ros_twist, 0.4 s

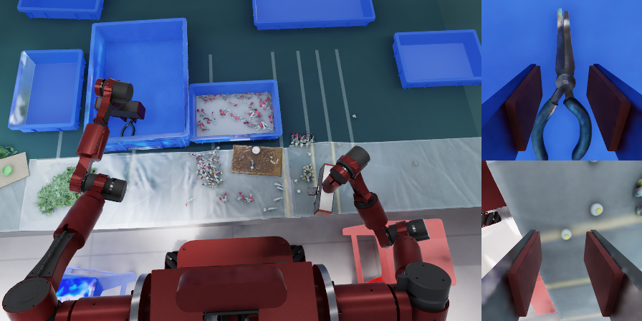R 333 -308 61, 0 -1 -100, 97 -24 0, 31. L 697 390 25, 12 -2 -99, -16 -99 0, 32. Camera 53 -10 1284, 34 -2 -94, -5 -100 1

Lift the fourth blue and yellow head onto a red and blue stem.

right_twist: {linear: {x: 0.005, y: -0.019, z: -0.066}, angular: {x: 0.01, y: -0.01, z: 0.00}}
right_gripper: {position: 0.024}
left_twist: {linear: {x: -0.013, y: -0.007, z: 0.026}, angular: {x: 0.00, y: 0.00, z: 0.00}}
left_gripper: {position: 0.032}
